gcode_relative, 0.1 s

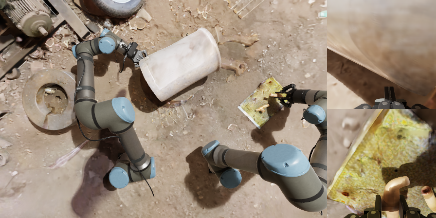R 446 -631 49, 6 34 -94, -99 16 0, 25. L 643 142 19, -50 -78 -38, -86 49 13, 0. Camera 451 17 1110, -8 4 -100, -1 -100 -4

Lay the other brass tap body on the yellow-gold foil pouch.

T1 G91 G1 X-0.2 Y0.1 Z-2.3 A0.0 B0.0 C0.0 S0.0
T2 G91 G1 X0.0 Y0.0 Z0.0 A0.0 B0.0 C0.0 S0.1
